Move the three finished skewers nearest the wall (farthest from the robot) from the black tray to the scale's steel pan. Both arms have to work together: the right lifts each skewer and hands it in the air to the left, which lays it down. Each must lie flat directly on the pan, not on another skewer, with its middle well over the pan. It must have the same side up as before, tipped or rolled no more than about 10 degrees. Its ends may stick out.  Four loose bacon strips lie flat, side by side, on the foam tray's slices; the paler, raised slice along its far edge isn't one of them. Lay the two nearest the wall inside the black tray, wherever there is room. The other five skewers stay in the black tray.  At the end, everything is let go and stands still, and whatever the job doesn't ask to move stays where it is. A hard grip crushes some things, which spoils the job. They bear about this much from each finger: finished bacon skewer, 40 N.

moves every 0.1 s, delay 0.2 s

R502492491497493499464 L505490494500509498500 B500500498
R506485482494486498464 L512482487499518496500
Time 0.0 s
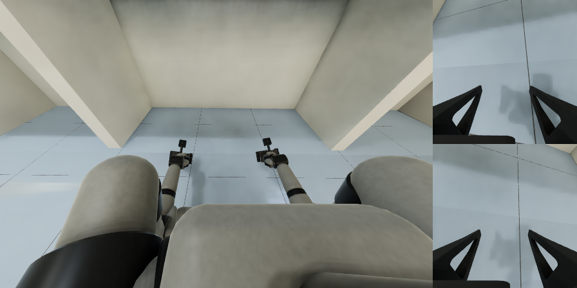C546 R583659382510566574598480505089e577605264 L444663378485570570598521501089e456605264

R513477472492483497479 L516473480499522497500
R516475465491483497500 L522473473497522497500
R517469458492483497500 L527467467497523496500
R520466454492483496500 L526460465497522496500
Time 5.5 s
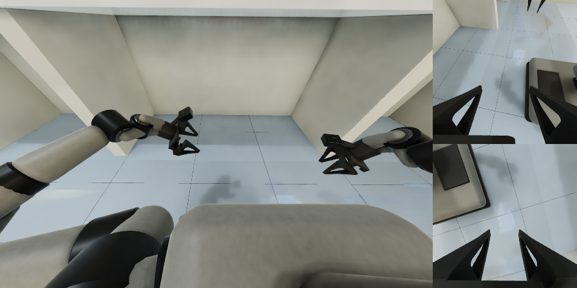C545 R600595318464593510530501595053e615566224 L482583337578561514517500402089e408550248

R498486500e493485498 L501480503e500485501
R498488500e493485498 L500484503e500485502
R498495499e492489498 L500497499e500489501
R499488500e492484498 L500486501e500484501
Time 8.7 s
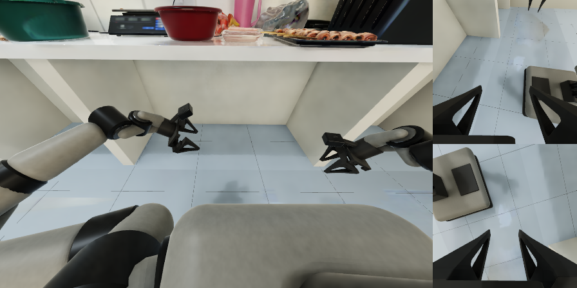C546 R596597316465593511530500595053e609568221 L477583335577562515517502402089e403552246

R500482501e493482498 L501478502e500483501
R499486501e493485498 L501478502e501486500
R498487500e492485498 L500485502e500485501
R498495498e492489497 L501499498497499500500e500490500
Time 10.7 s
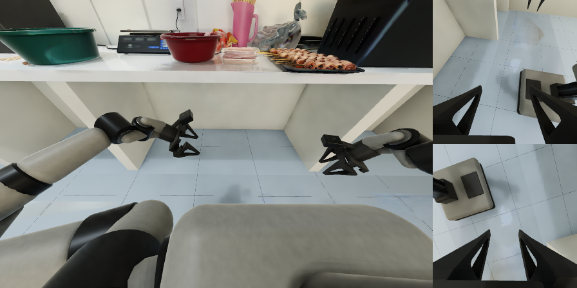C545 R600592318464593511531501595053e613563224 L481580337577562513517500401089e406547249

R499495499e492489498 L501499498497500499500e500490500
R499489499e492484498 L501486500e500485500
R500491500e492489498 L500487502e500490500
R499486500e492485498 L501482502e500487500
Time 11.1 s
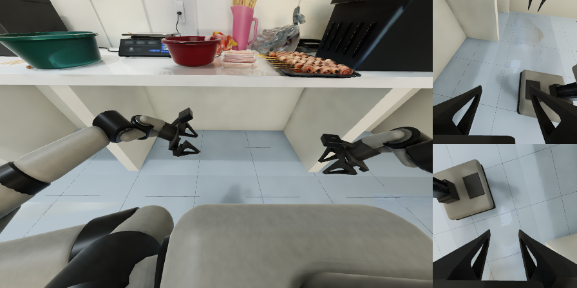C545 R600594312464593510530501595053e614564218 L481582331578562513517499402089e407549243

R498483500e493482498 L501477503e501484500
R498489500e492485498 L500487501e500486500
R499496499e492490498 L500498498e500492499
R499494499e492488498 L500490501e500489500
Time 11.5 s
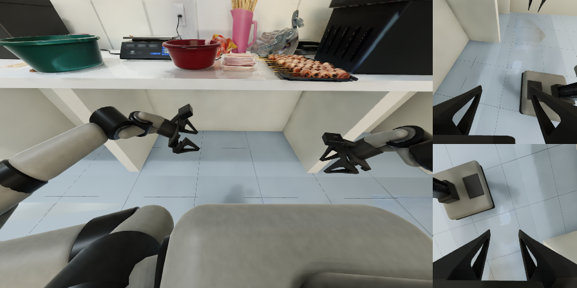C545 R603594318465593511530500595053e617566223 L484581337577562515517502402089e410550248

R499495499e492490498 L500491501e500490500
R499487500e492485498 L500484502e500486500
R499482501e493482499 L500480502e500484500
R498487500e493485498 L501482502e500488500
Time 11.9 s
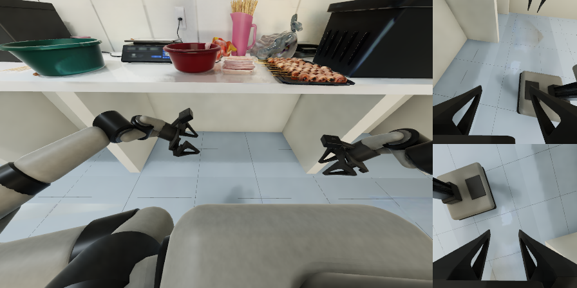C545 R604597315464593510531502595053e617567221 L485585335578562513517499401089e410551247

R498488500e492484498 L500484502e500485501
R499496498e491488497 L500494500e499489500
R499496499e491490497 L500493501e499491500
R499498499e492494498 L500495501e499495500
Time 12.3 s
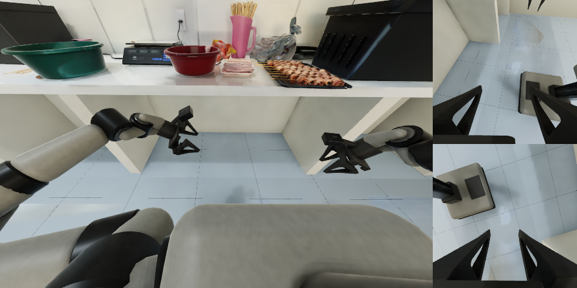C545 R599595315465593511530500595053e613566221 L481583335578562514516501401089e406551246

Re492496497 L499495502e499496500
Re492496497 L500496502e499497500
Re492496498 L500497501e500497500
Re492496498 L500497501e500497500
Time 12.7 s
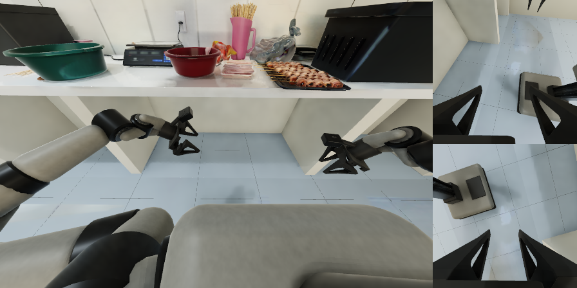C545 R601595316464593511530501595053e615566222 L483583336578562513517500401089e408551247

Re492496498 L500497501e499497500
Re492496498 L500497501
Re492496498 L500497501
Re492496498 L500498501
Re492496498
Re492496498
Re492496499
Re492496498
Re492496498
Re492496498
R500492500e500492500 L500492500e500492500
R500485500e500485500 L500485500e500485500
R500479501e500480500 L500480500e500480500
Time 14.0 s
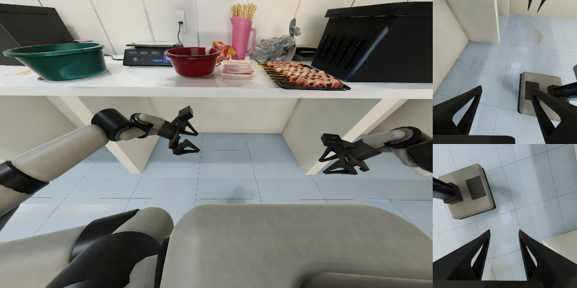C545 R601595316464593511531501595053e615565221 L483582336578562514516501401089e408550248

R500477501e500478500 L500478500e500478500
R500477500e500478500 L500478500e500478500
R500478500e500478500 L500478500e500478500
R500478500e500478500 L500478500e500478499
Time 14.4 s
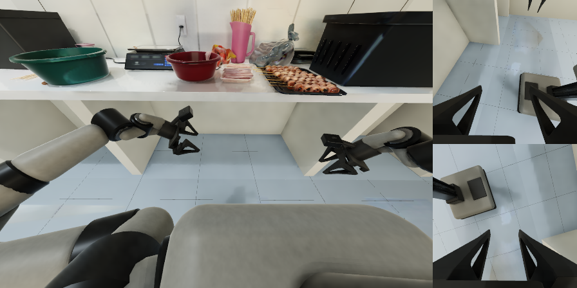C545 R600596314464593511531501595053e614567220 L482583335578562513516501401089e407551247

R500477501e500478500 L500478500e500478499
R500477501e500478500 L500478500e500478499
R500477500e500478500 L499479500e500479499
R500478500e500478500 L499479500e500479499
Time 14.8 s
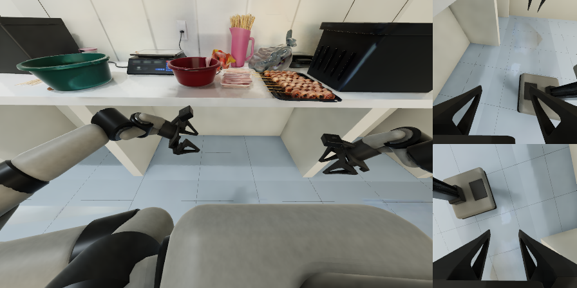C546 R600597316464593510529501596053e615567222 L481583334577562515518502402089e408552245

R500478500e500478500 L500479500e500478499
R500477501e500477500 L499479500e500478499
R500477501e500477500 L499478500e500478499
R500477500e500478500 L499478500e500478499
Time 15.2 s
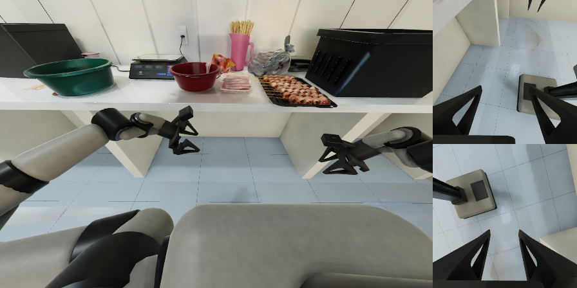C545 R599594314464593511531501595053e613565220 L481582334577562514516501401089e406550246

R500478500e500478500 L499478501e500479499
R501478500e500478500 L499478500e500479499
R500478500e500478500 L499479500e500479499
R500477500e500477500 L500479500e500478499
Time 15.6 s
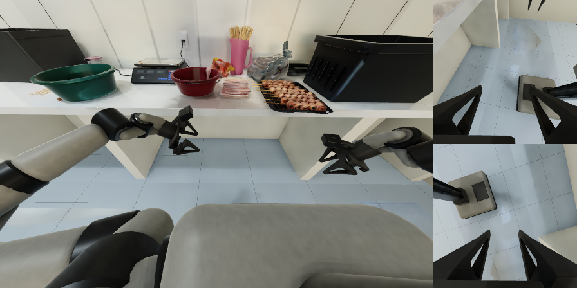C546 R603596314464593511531501595053e617567220 L485583334577562514517502401089e410551246

R500477501e500477500 L500479500e500478500
R500478500e500478500 L500479500e500479499
R500477500e500478500 L499478500e500478499
R500478500e500478500 L500479500e500478499
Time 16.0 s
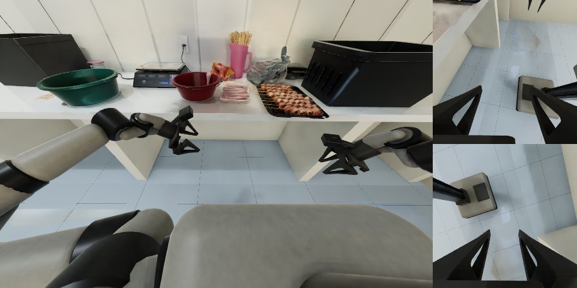C545 R597591314464593511531501595053e611561220 L479578334577562514517501401089e405546246

R500477500e500477500 L499479500e500478499
R500477500e500477500 L499479500e500479499
R500477501e500478500 L499478500e500479499
R500478500e500478500 L500478500e500478499
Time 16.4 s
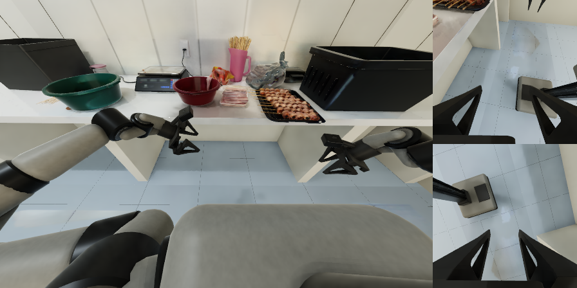C545 R601594315464593511530501595053e615565221 L483581335577562514517501401089e409549246

R500477500e500477500 L500478500e500478499
R500477500e500477500 L500478500e500478499
R500477501e500478500 L499479500e499479499
R500478500e500478500 L499479500e499479499
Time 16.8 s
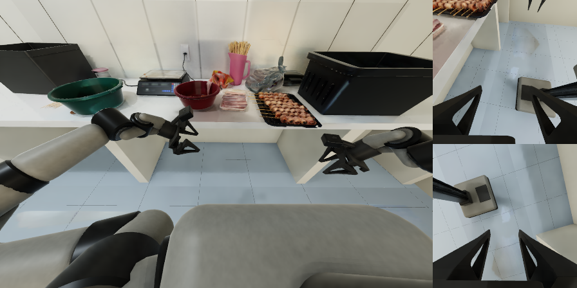C546 R603596315464593511530501595053e617566220 L485583334577562514517502401089e411551246

R500477500e500478500 L500478500e499478499
R500477500e500477500 L501477499e500478499
R500477500e500477500 L501478499e500478499
R500477501e500477500 L501479498e500479499
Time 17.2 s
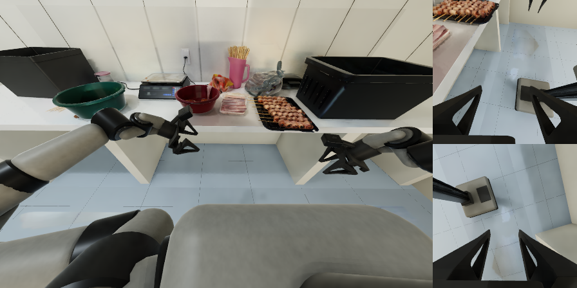C545 R601595315464593511530501595053e615566221 L483582335577562514518501402089e409551246

R500478500e500478500 L500479499e500479499
R500478500e500478500 L501479499e500478499
R500478500e500478500 L501479499e500478499
R500477501e500477500 L500479499e500478499
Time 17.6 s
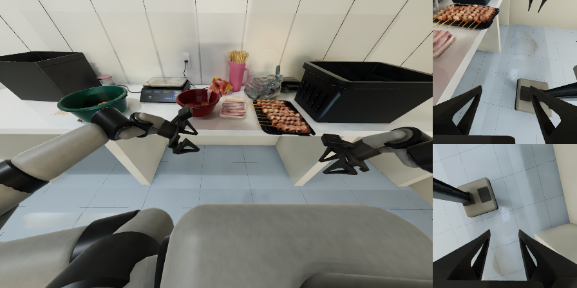C546 R602597312464593511531501595053e615568218 L484584333578562513516501401089e409552245

R500477501e500477500 L500479499e500479499
R500478500e500478500 L500479499e500479499
R500478500e500478500 L500479499e500479499
R500477500e500478500 L500478499e500478499
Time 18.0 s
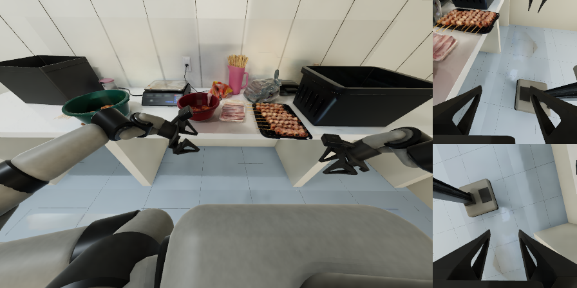C545 R600599317464593511530501595053e614570223 L482586336577562514517501402089e408554248

R500477500e500477500 L501478499e500478500
R500477500e500478500 L501478499e500478499
R500478501e500478500 L501479499e500479499
R500477501e500478500 L501479499e500478499
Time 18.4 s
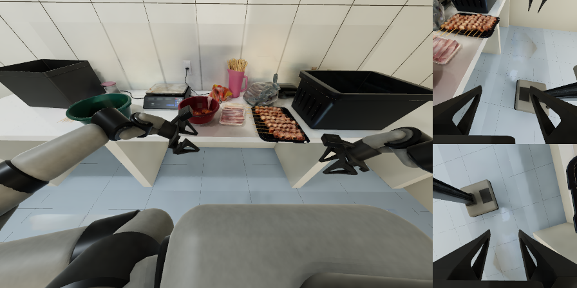C545 R601596317464593511530501595053e616567223 L483583336577562515518501402089e409551247

R500483500e500484500 L500485499e500484499
R500490500e500490500 L500492499e500491499
R500496500e500496500 L500497499e500497499
R500498500e500498500 Le500498499
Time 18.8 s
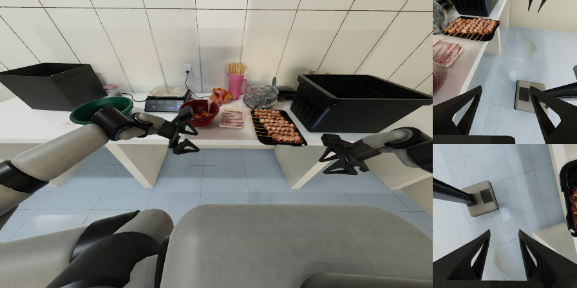C546 R600598314464593511530501595053e615569220 L482585334577562514517501401089e408553245

R500498500e500498500 Le500498500
R500498500e500498500 Le500498500
R500498500
R500498500
R500498501
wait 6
B505500500
B510501500
B515502500
B518502500
B519503500
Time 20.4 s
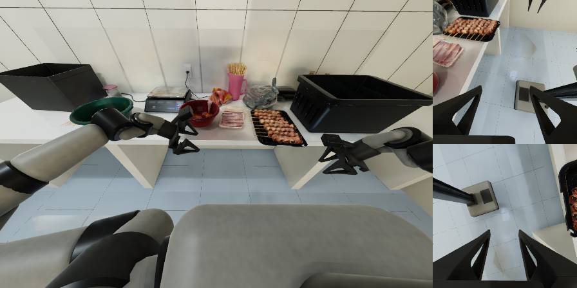C546 R600598315464593511530501595053e615569221 L482585334578562514517501401089e408554246

B519503500
B519503500
B518503500
B518503500
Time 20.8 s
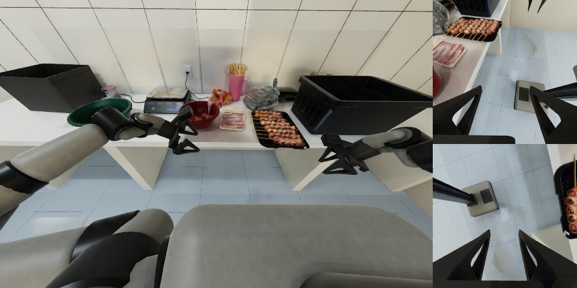C546 R603597313464593511531501595053e617567219 L485583333578562514517501401089e410552244

B518504500
B519504500
B519504500
B519503500
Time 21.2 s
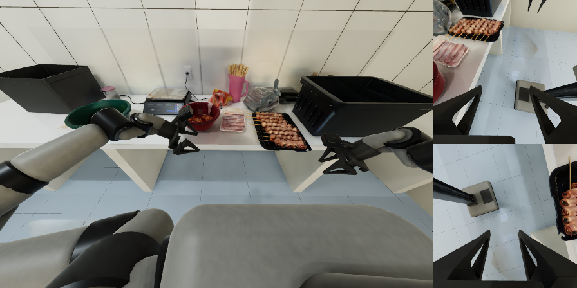C545 R601597316464593511531501595053e615567222 L483584336578562514516501401089e408552248

B519503500
B518503500
B518504500
B518504500
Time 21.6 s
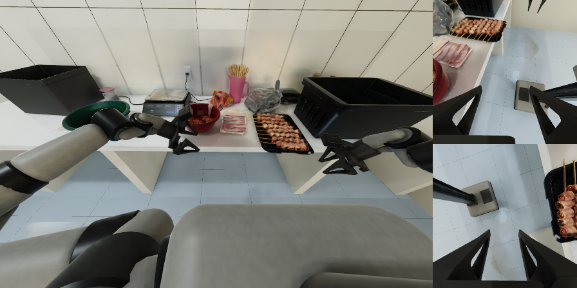C545 R601598317464593511530501595053e616569223 L483585336578562514517501401089e409553248

B519504500
B519503500
B519503500
B519503500
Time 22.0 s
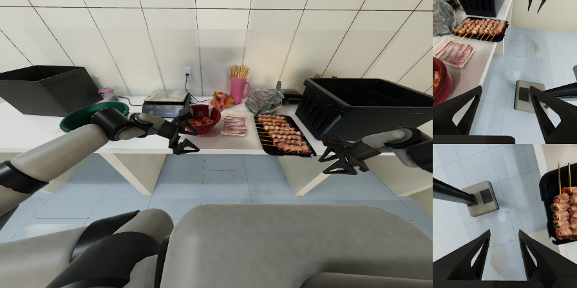C545 R602598318464593511531501595053e617569223 L484585337578562514517501401089e410553249

B519504500
B518504500
B518504500
B518503500
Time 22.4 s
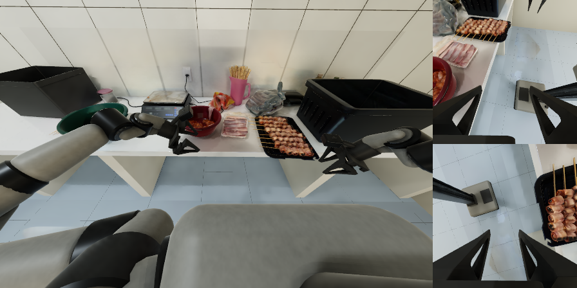C545 R602594314464593511531501595053e616565219 L484581334578562514517501401089e409549246

B519503500
B519503500
B519503500
B519504500
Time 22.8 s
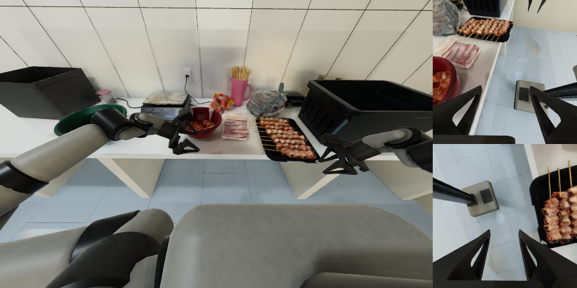C545 R600597319464593511531501595053e614567225 L482584339578562514517501401089e407552250

B518504500
B519504500
B519503500
B519503500
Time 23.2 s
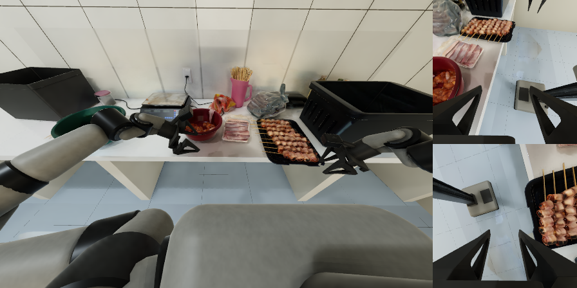C546 R603598317464593511531501595053e616569223 L485585337578562514517501401089e410554249

B519503500
B518504500
B518504500
B518504500
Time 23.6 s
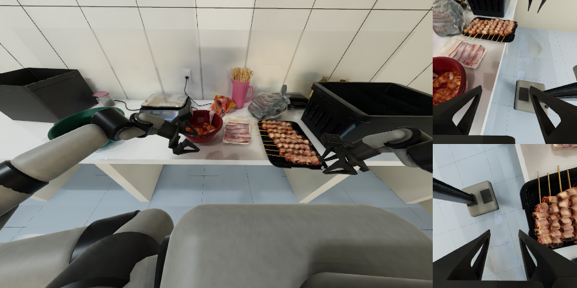C546 R599597314464593511532501595053e611567219 L481584335578562513515501401089e405552248

B519503500
B519503500
B519503500
B519503500
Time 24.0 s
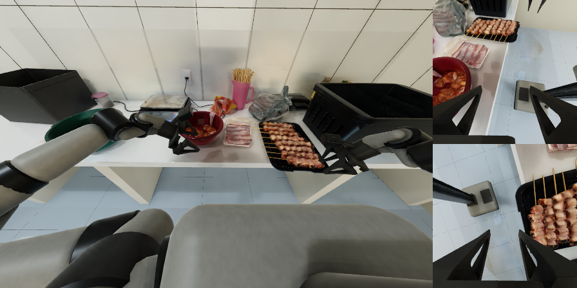C545 R602597316464593511531501595053e616568221 L484584335578562514517501401089e409553247

B518504500
B518504500
B518504500
B519503500
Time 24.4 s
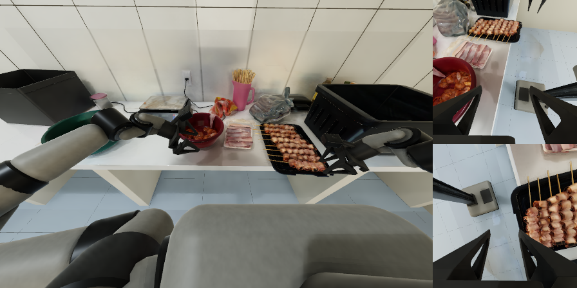C546 R600596315464593511530501595053e614567221 L481583334577562514517501402089e407551245

B519503500
B519503500
B519503500
B519504500
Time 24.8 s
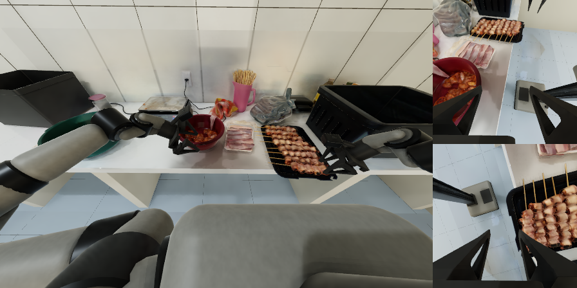C545 R601598317464593510529501596053e616569222 L482585335577562515518501402089e409553245

B519504500
B518504500
B518503500
B518503500
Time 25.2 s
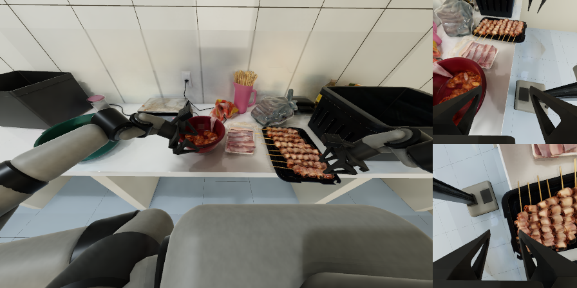C545 R601597318464593511530501595053e615568224 L483584338578562514517501401089e408552249

B519503500
B519503500
B519504500
B519504500
